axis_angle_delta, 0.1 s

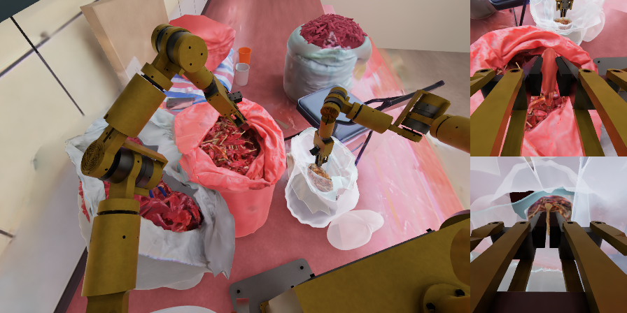R 484 -357 442, 2 -22 -98, 100 -1 2, 4. L 527 29 795, 11 -50 -86, -99 0 -13, 16. Camera 21 229 1329, 57 -19 -80, -31 -95 0

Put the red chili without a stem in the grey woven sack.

right position: -1.4 -1.7 -4.6; rotation: -0.86 0.36 0.36 1.4; gripper: 0.0
left position: 0.0 0.0 0.0; gripper: 1.2
